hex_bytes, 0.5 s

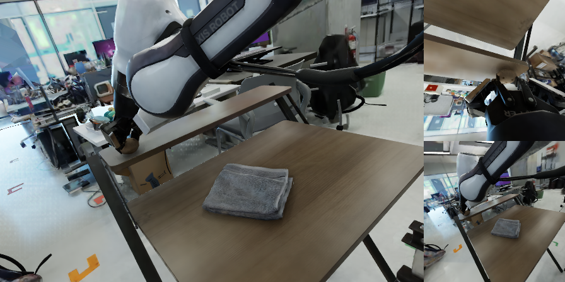R -249 206 542, -48 81 33, -56 0 -83, 41. Camera 357, -8 40 91, 98 20 0

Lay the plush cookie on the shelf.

800800800800800800E90
